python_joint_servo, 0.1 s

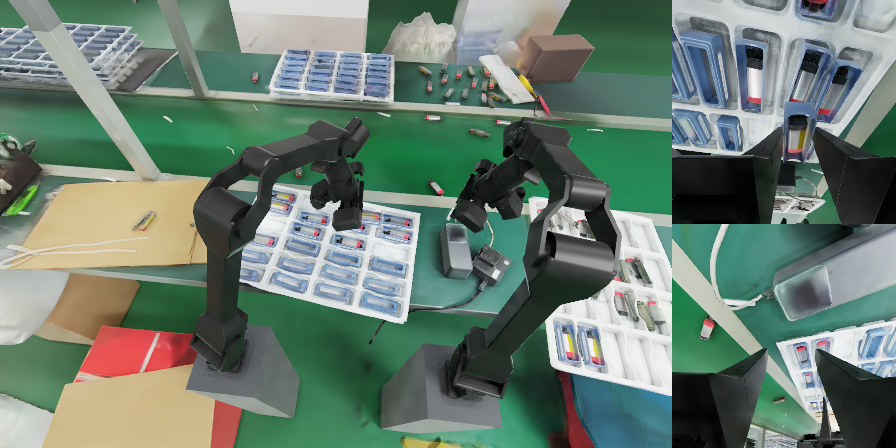R joints -10 104 84 -66 -21 105, 356 -236 117, 13 35 -93, -92 40 3, 44. L joints -28 115 90 -56 19 -121, 342 -5 82, -2 -36 -93, 100 2 -2, 23. Camera -121 5 700, 57 6 -82, 10 -99 0
right.servo_j([-0.175, 1.816, 1.465, -1.153, -0.375, 1.829])
right.gripper.move(0.044)
left.servo_j([-0.485, 2.004, 1.578, -0.984, 0.331, -2.105])
left.gripper.move(0.023)

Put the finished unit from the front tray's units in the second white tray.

right.servo_j([0.050, 1.855, 1.494, -1.136, -0.374, 1.847])
left.servo_j([-0.485, 2.004, 1.579, -0.984, 0.331, -2.104])
left.gripper.move(0.013)
